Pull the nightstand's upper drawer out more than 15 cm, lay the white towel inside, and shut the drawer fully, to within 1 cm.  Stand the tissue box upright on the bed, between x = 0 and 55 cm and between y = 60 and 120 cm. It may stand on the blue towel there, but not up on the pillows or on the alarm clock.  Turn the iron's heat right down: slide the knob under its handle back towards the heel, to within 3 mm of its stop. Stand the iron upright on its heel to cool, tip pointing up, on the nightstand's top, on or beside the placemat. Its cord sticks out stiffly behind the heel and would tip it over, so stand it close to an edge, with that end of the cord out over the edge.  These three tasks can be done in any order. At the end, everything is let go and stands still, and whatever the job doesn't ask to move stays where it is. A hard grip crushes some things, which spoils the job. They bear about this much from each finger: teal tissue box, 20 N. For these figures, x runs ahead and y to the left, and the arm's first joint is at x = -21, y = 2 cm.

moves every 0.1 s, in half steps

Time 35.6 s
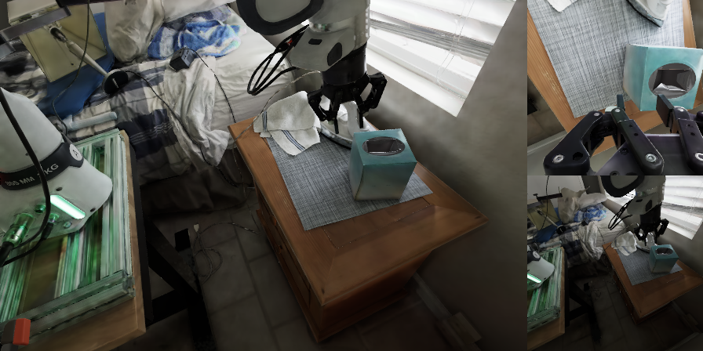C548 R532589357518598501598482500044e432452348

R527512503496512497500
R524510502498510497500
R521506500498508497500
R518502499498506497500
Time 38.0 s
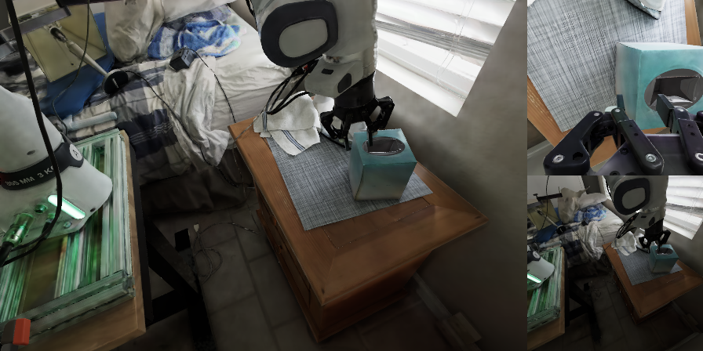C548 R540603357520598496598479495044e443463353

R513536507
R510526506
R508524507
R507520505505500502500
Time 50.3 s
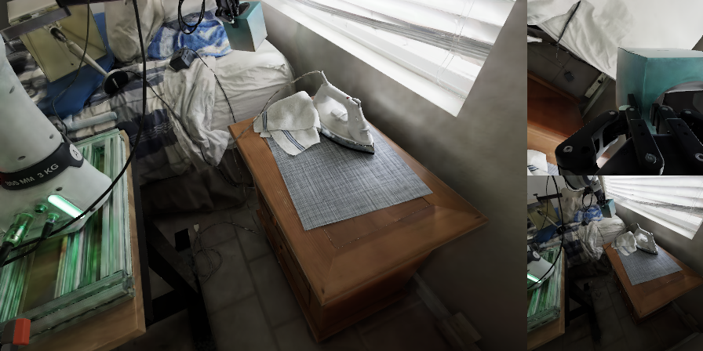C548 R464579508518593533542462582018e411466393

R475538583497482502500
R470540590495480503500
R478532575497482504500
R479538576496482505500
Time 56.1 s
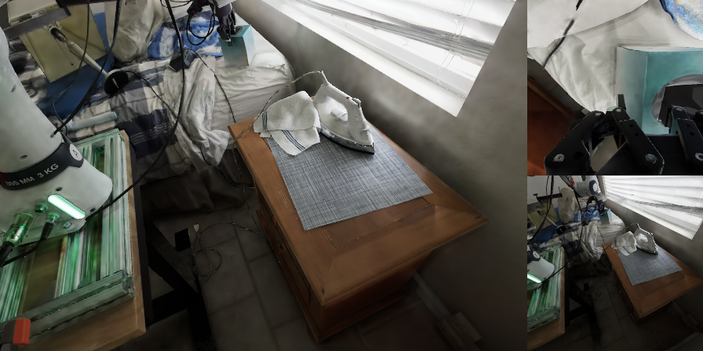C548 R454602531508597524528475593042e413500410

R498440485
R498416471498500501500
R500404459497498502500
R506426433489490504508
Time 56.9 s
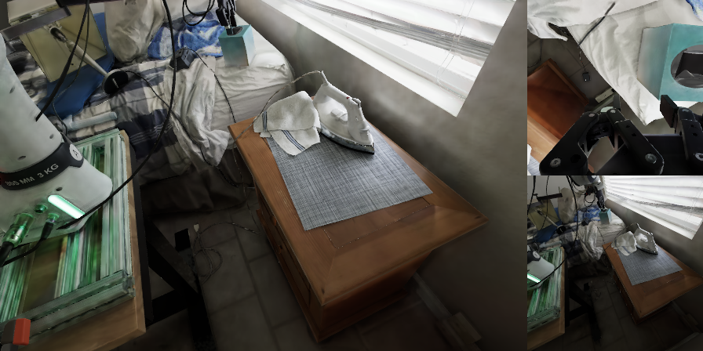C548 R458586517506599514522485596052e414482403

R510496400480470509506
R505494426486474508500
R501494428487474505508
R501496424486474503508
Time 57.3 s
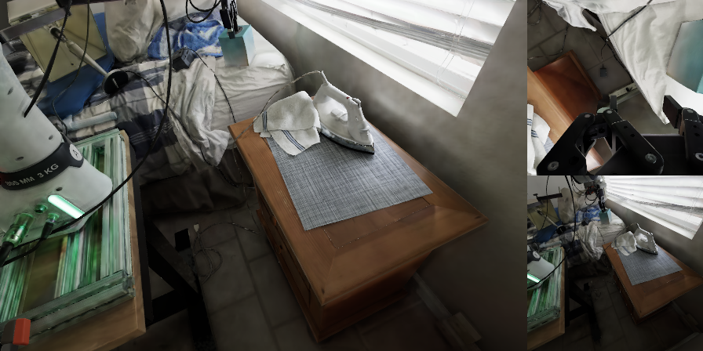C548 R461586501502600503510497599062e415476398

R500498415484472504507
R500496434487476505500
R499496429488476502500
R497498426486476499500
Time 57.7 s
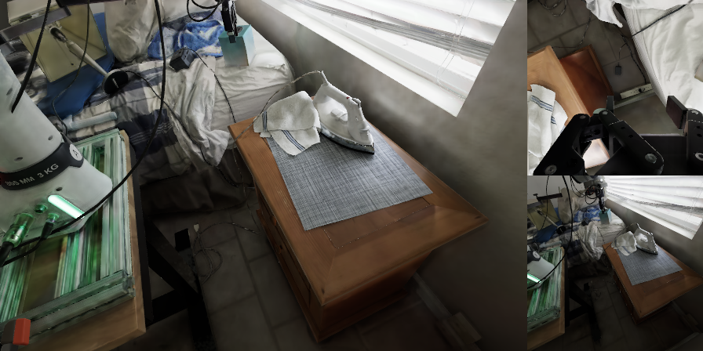C548 R462586489502600494501506600065e416471394

R496502415483472498500
R496500436487478498500
R494502432486478496500
R493504426484476493500
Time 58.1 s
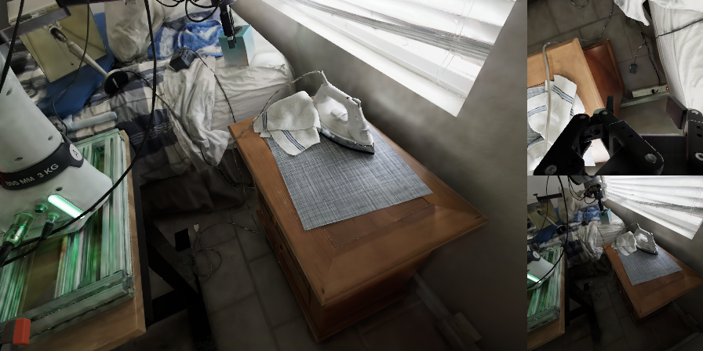C548 R462587477505599485492515598065e414466391

R491508415483474491500
R489504435487478493500
R485506437488478491500
R484506435489476488500
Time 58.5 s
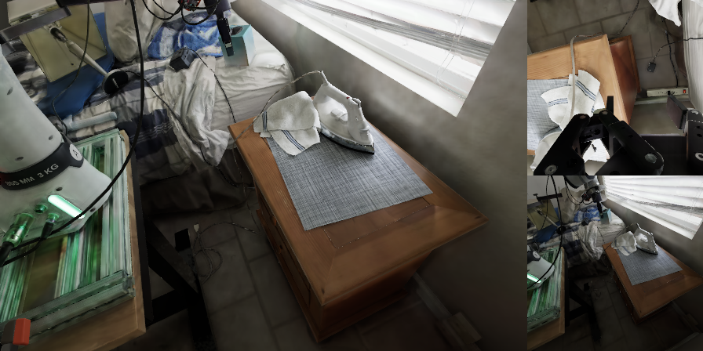C548 R461589466511597477486525596065e412462388

R482510427487474485500
R483510445491478489500
R481512446493480488500
R482512444494480485500
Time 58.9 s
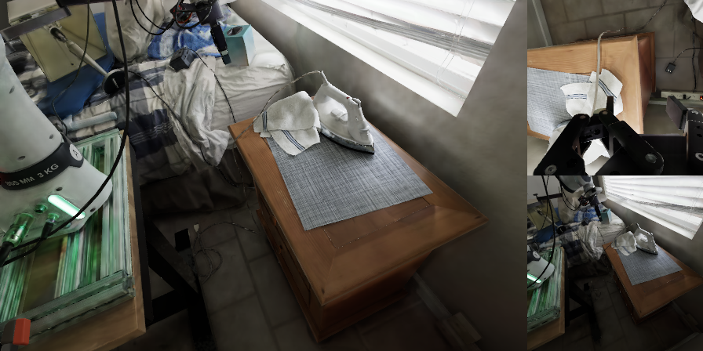C548 R459591453519593468477536591065e408458386

R482516435490478483500
R481512453495482487500
R478514453495482487500
R481514449495480487500
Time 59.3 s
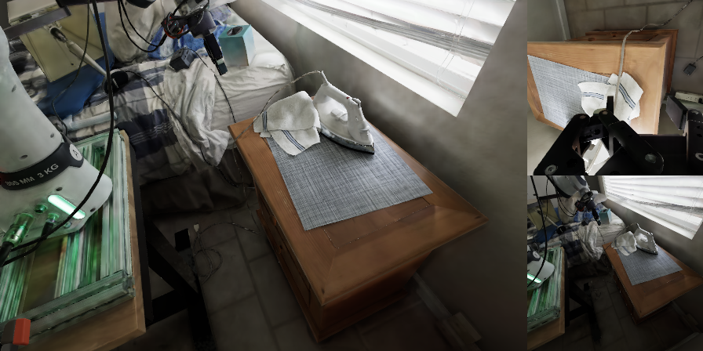C548 R457593439530587462472546584065e405455383

R480516440491478484500
R482514455496482489500
R479514454496482489500
R480514452495480487500
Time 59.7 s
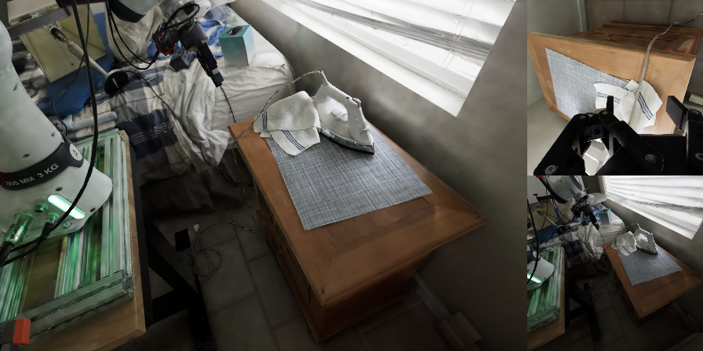C548 R455595427540581458469556577065e402452381

R478516441492478486500
R479516459496480489500
R480522456495480491500
R483526454494480490500
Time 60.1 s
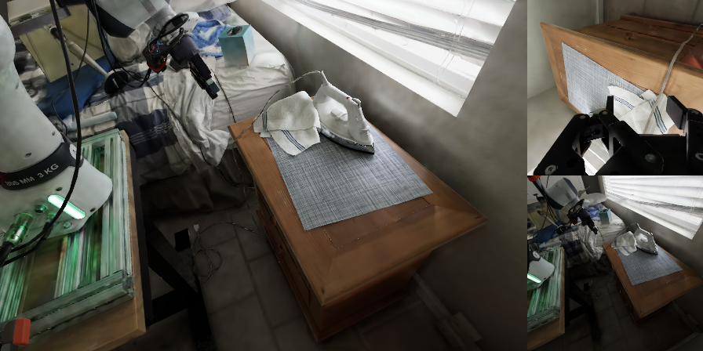C548 R453597416550574455467564570065e400451380

R486532446493480488500
R489526467498484492500
R491536468499484494500
R496544468499484494500
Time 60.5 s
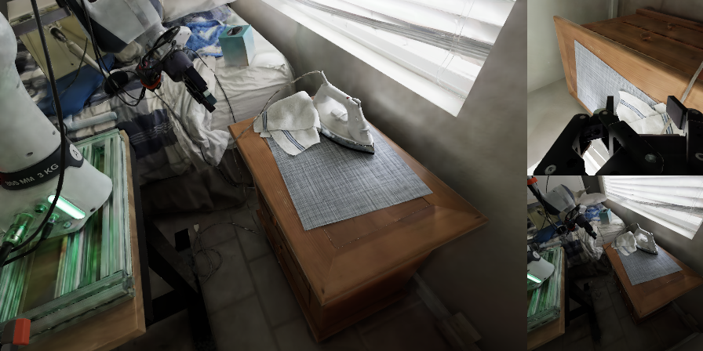C548 R452600405558568455467570563065e398451380

R498556460496484493500
R501572456497484495500
R504584459497486495500
R510592460498486497500
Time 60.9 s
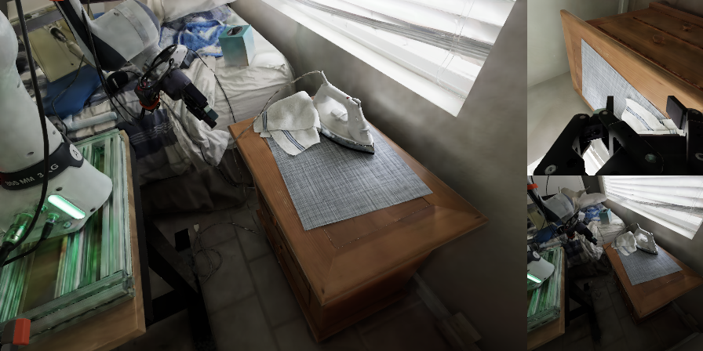C548 R453606394565563457466574558065e399454384

R505576481499490498500
R508580486502492499500
R511586487503492501500
R518596483504490500500
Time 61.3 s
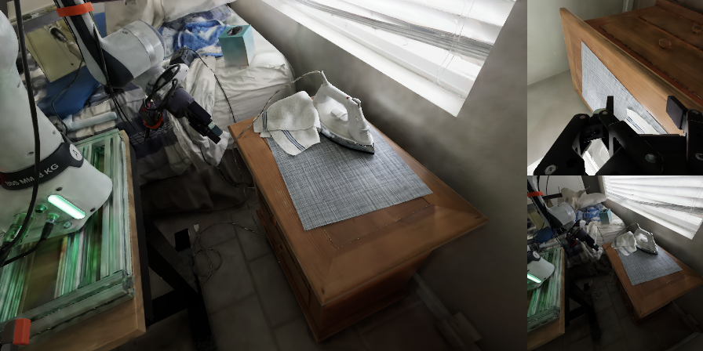C548 R456614387568560458467576555065e401460390

R516588488503492501500
R517594486503492501500
R517600486503492501500
R520608479503492501500
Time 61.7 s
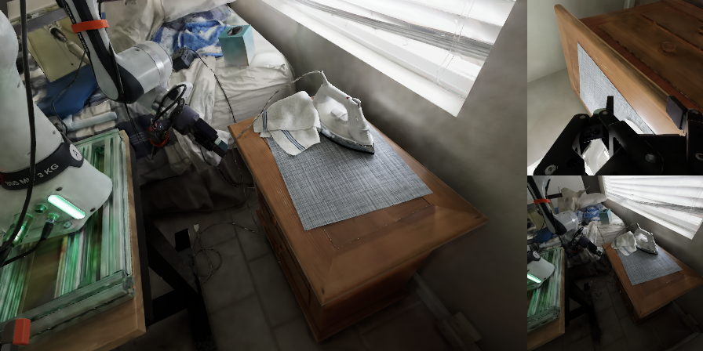C548 R459622380572558461467578554065e402468397

R515598485501494502500
R515602482501494502500
R518608479501494502500
R521614472502492503500
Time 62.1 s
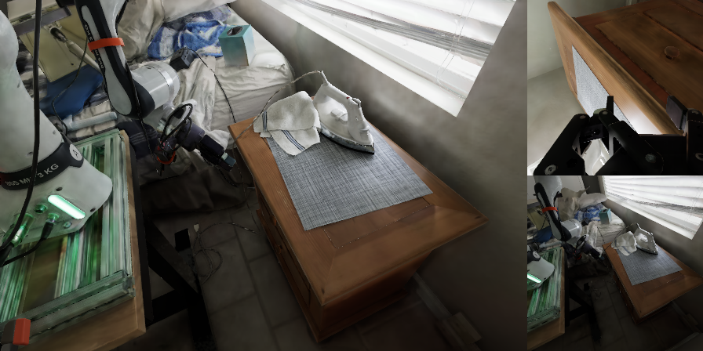C548 R462631375575555463467579551065e404479404

R514604476500494504500
R516610475503496505500
R515616478506498503500
R519624476508498502500
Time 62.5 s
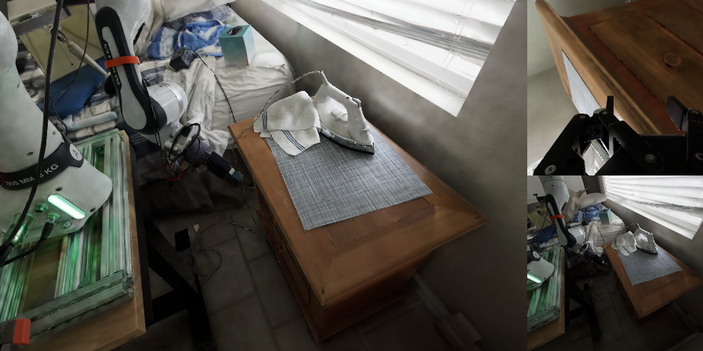C548 R466641370577554466467579551065e406490409

R514608481506500503500
R515614485508502502500
R516620491513502502500
R518630495517502502500
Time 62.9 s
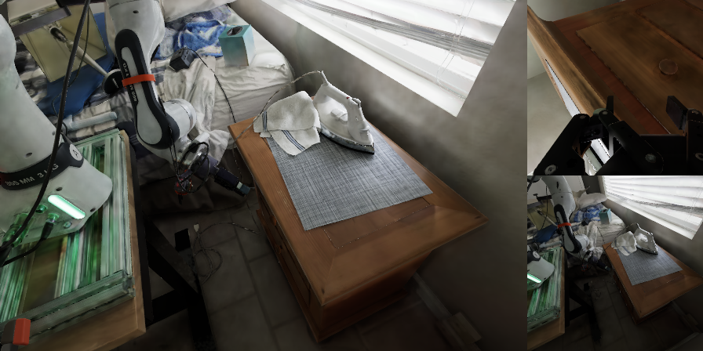C548 R470651367578554468469578554065e409502411

R510614494514502501500
R510620494516504500500
R512624498519506501500
R514632501521506500500
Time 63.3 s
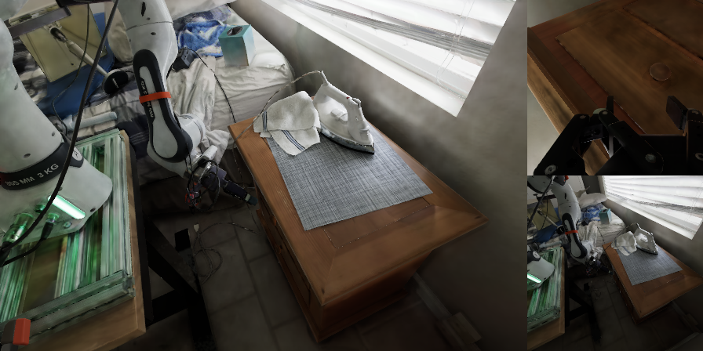C548 R474662366579554471471574561065e413514411

R522628494517504502500
R525618491513502502500e564598466
R523604487509502504500e566584463
R510586490507502505500
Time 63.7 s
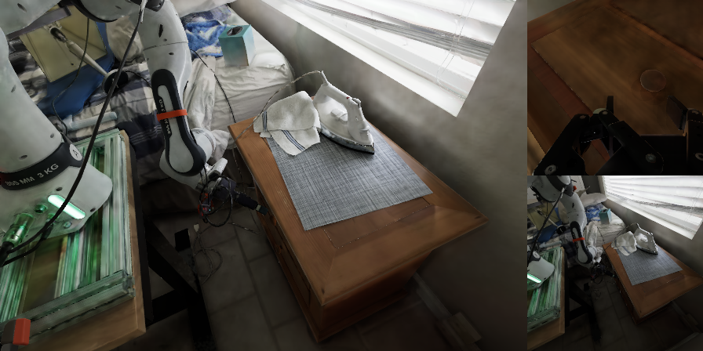C548 R481672364580554474473571564065e419524409

R507574492506502506500
R503566496505500504500
R499562498e546540467
R498560497e548538466
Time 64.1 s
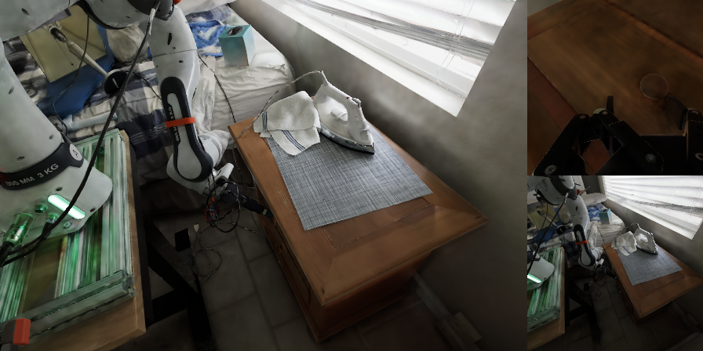C548 R484675364581553476473571565065e423527406

R496558493503502505500
R495556491501502506500
R494554494501502506500
R495554491e542534465
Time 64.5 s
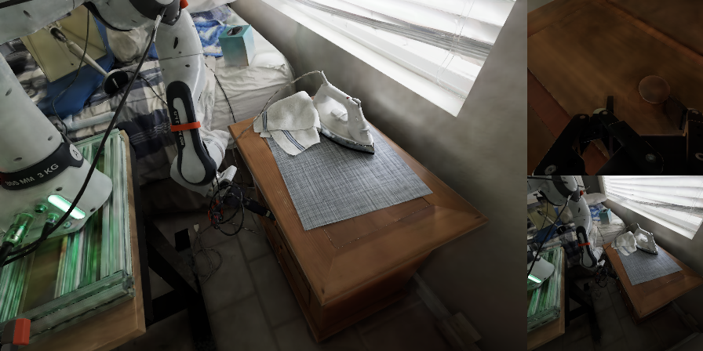C548 R487678364581553477473570566065e428528404

R492550491498502505500e544530464
R487548489499502507500
R486544492498502508500
R485540494497502506500
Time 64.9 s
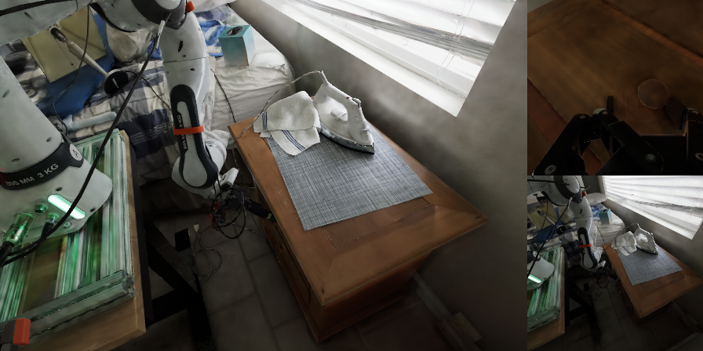C548 R487679363581554477473569568065e431529401

R484538495497500506500
R484536495496500505500
R485534497497500506500
R487526498
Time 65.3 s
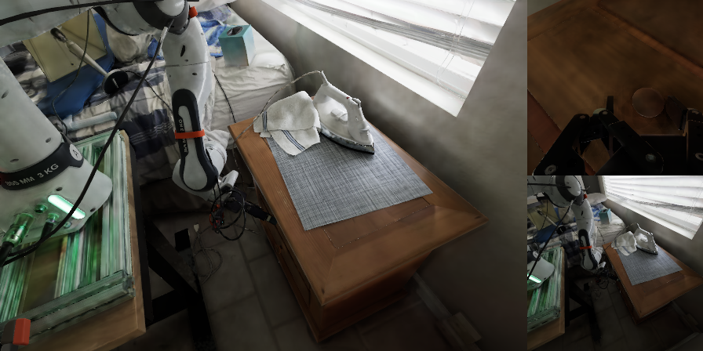C548 R486682362580555476472569566065e433531400

R492516502
R497506502
R497500504
R499496503
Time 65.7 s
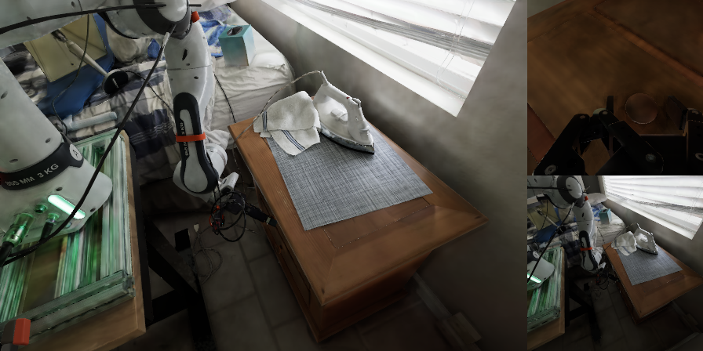C548 R486684362580555476472569566065e433533399

R498496501
R498496501
R498496501
R498496501
R498496501
R498496501
R498496501
R498496501
R498496501500500500460
R498496501500500500460
R498496501500500500460
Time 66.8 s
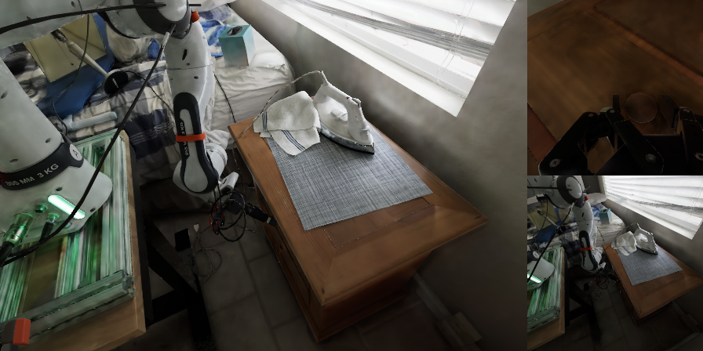C548 R486684362580555476471569566048e433532399

R497496499500500500460
R499496498500502500460
R499498498500502500463
R499498498500502500463
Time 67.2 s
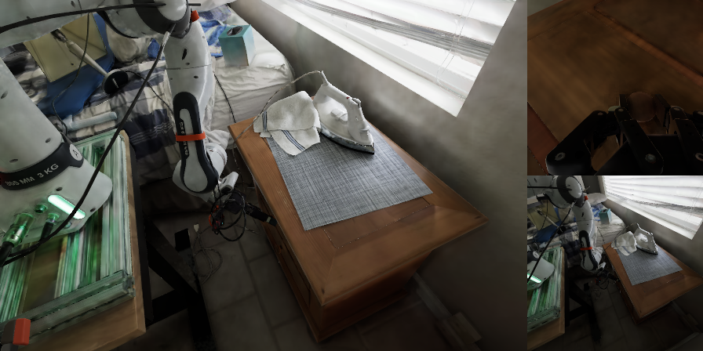C548 R485684363580556477471569566038e433532399

R499498498500502500463
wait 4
R482496492
R462496485498504501490
R433496475497510506490
R411498465493516513490e516478491
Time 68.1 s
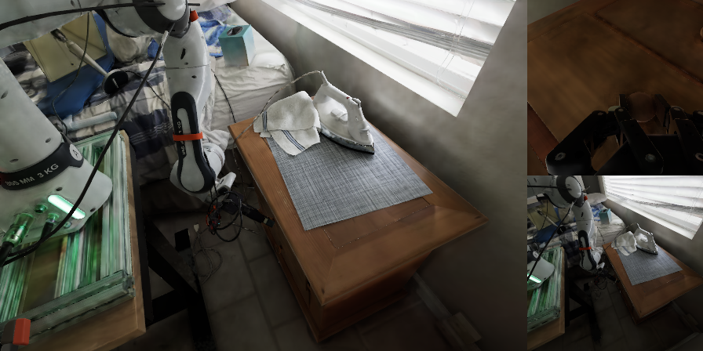C548 R481684361578557474472569566038e433532400

R421498469495514512490e521478488
R415498467493516516490
R415498467492520518490
R427498472493518516490
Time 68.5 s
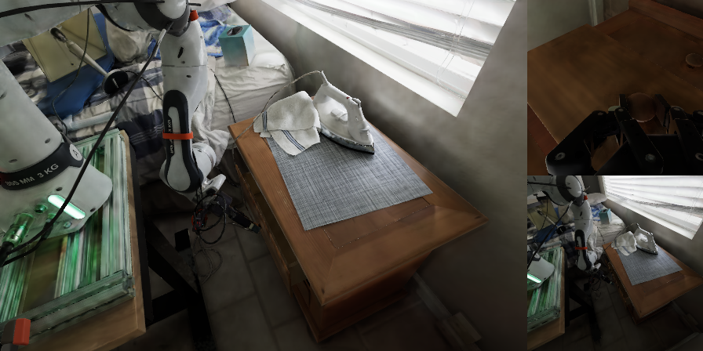C548 R471684357573560468472569566038e434530399

R421498469492520518490
R413498468491522521490
R424498471492518518490
R419498470493520520490
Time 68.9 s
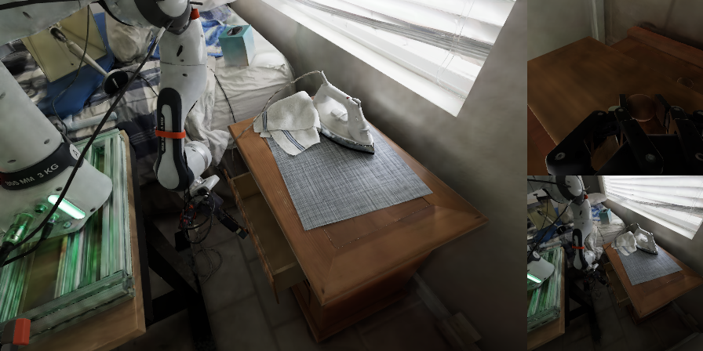C548 R460684352564565459472569566038e436528398

R422498471492518518490e534486474
R423498472492518518490e534488471
R440496479494514515490
R448496481494514515490
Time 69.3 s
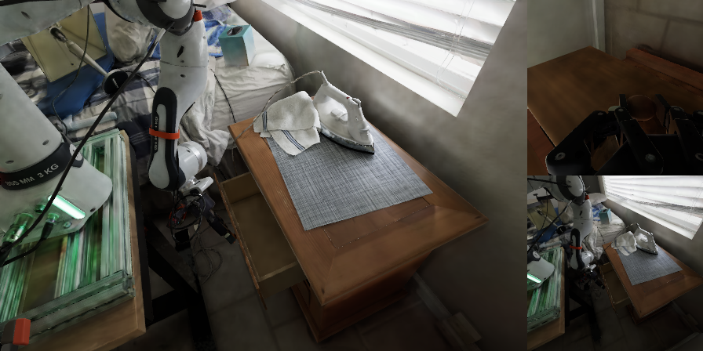C548 R452684348557568453472569566038e438527396

R454496484495512512490
R457496485495510512490
R460496486496510509490
R461496488496510509490
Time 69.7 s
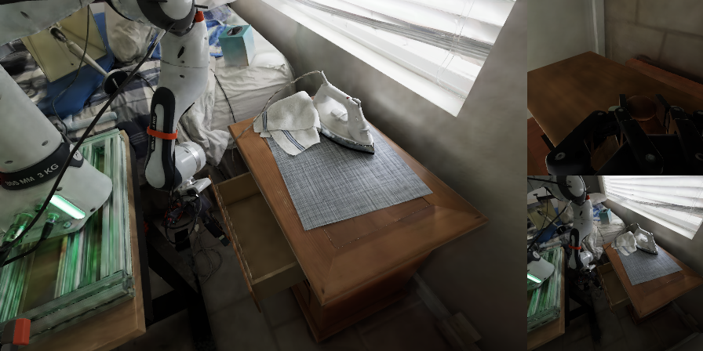C548 R447684346552569449472569566038e440526395

R464496488496508509490
R466496489496508509490
R467498491496508509490
R469496490496508509490
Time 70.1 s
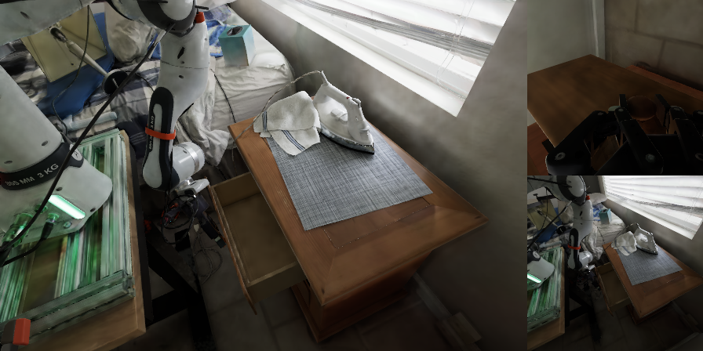C548 R444684345548570447472569566038e440526394

R474496494497506506490
R479498496498504505490
R482498496
R485498497
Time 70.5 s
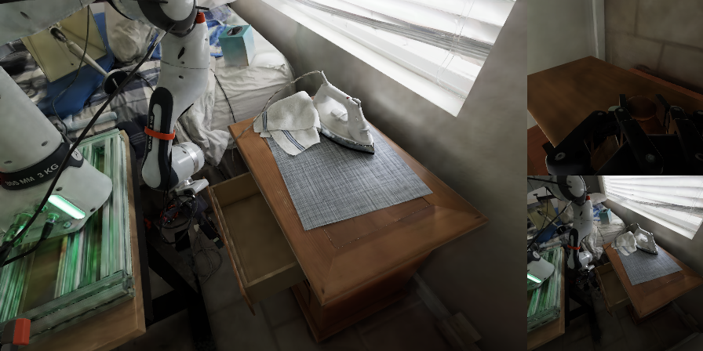C548 R443684345547570447472569566038e441526394

R485498497
R485498497
R487496498
R491496500
R497496502
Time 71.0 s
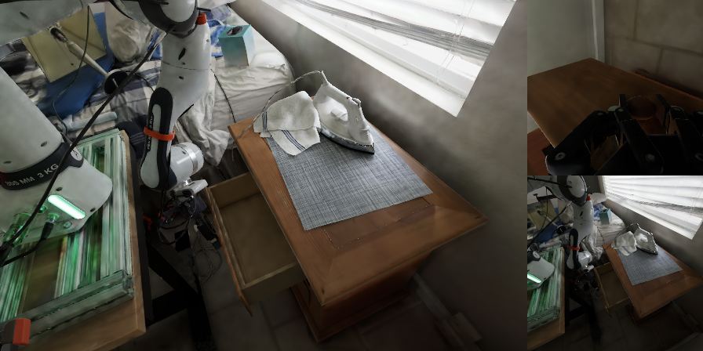C548 R441684344545571446472569567038e442526393

R500496504
R502496503
R503496505
R503496505
R503496505
R503496505
R503496505
R503496505
R503496505
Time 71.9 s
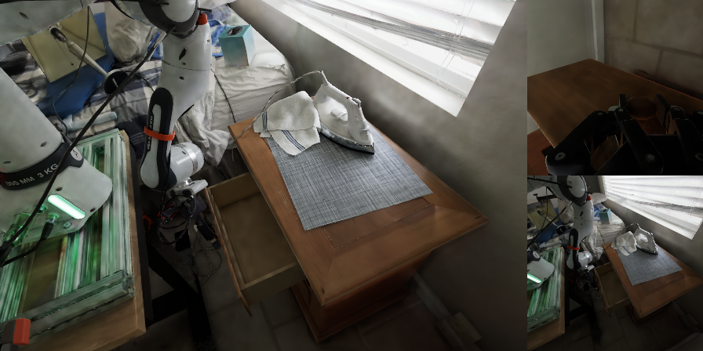C548 R440684344544571446472569567038e442526393

R503496505499498498526
R503496505499498498526
R503496505499498498526
R510500501498498497519
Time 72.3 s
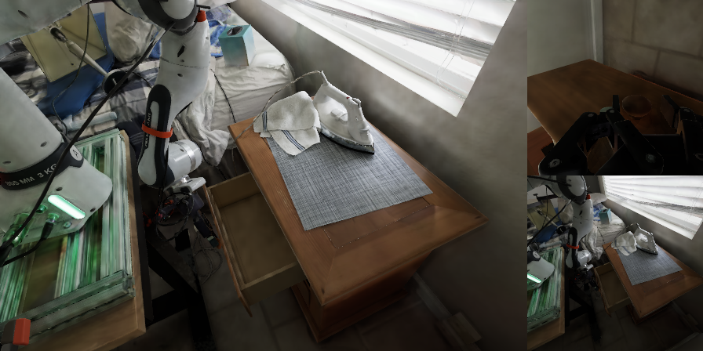C548 R439683346544572446471568567058e442524393

R517506493498498497510
R515512487
R511514487
R509516491
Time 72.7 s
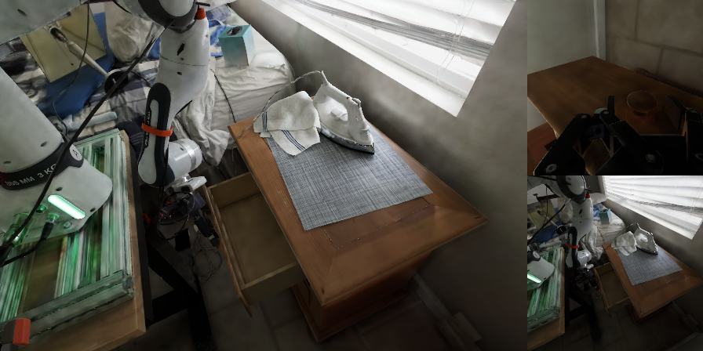C548 R440682345545571445472569566063e442524393

R504516495
R502516499
R500514500
R499510503
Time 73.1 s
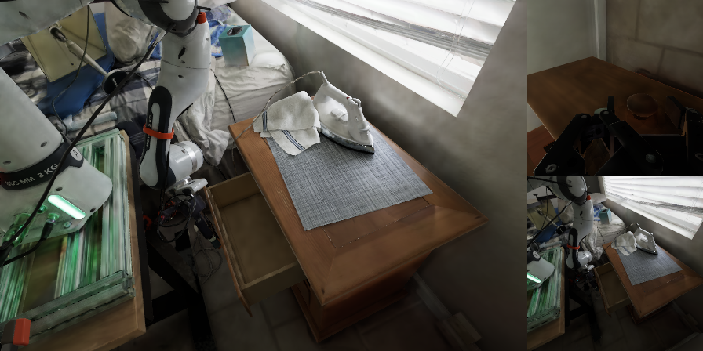C548 R441683344545570445472570566063e442525393

R499504503
hold
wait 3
R485474515
R471450530
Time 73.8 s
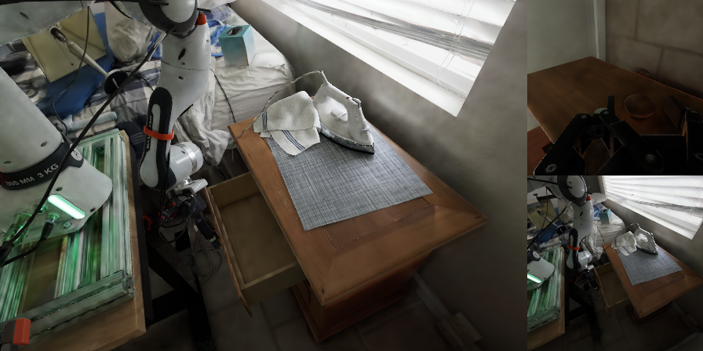C548 R440684345546570446471570566063e442525393

R463414537502504512500
R462382535501506522500
R472354527501510534500
R482336521499512544500
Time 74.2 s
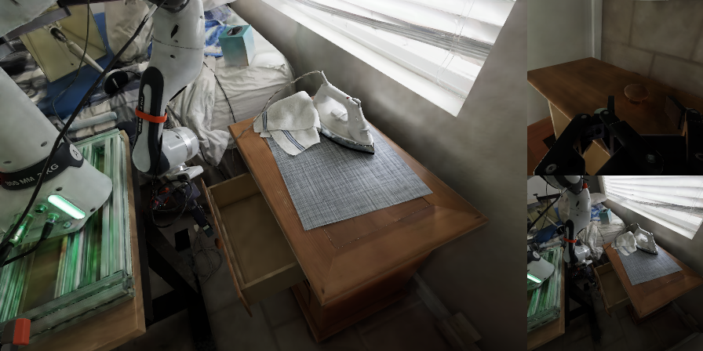C548 R436673350538575446464566566063e442512392

R500334521503508546500
R514336522506504547500
R539348529511496544505
R555358536515490542505
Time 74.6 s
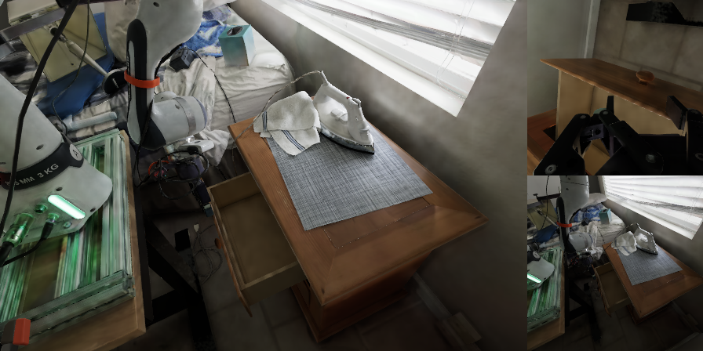C548 R438656355522582447452556568065e446490382

R572368547517482539508
R581376551520478535500
R587382557521476534506
R588388558523474533500
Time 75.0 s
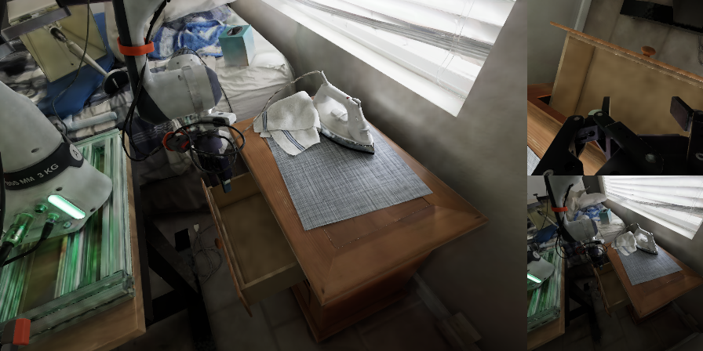C548 R454639365509590458434537565074e443470366

R578404557522476527506
R568418551520476523500
R559432547518478520500
R556444551518478515500
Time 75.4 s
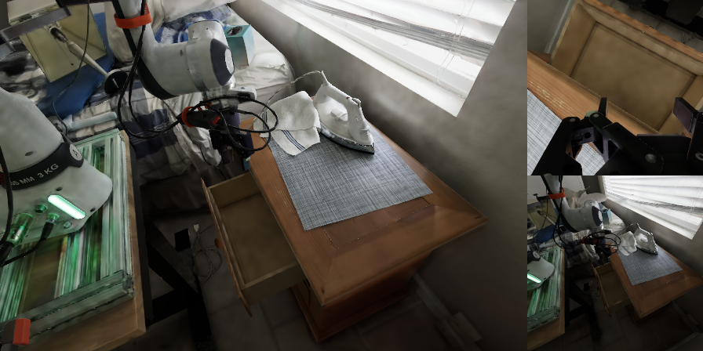C548 R465628374503595468422522559079e440461356

R561452555517476514500
R564456556519476513500
R566462560518476511500
R568464560518476508500
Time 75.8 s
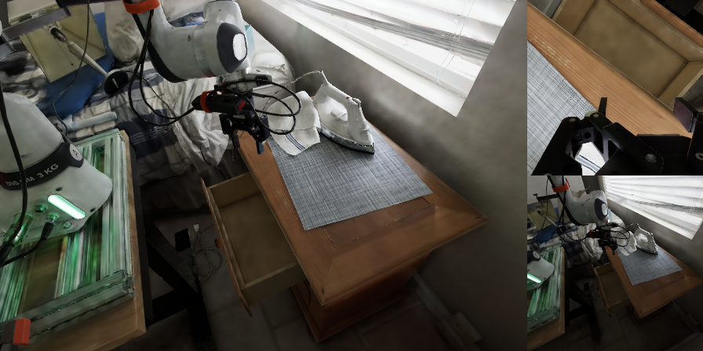C548 R474623382501597476415513551079e440460352

R568468560518476508500
R567472563520474507500
R568476565520474507500
R566482564520476507500
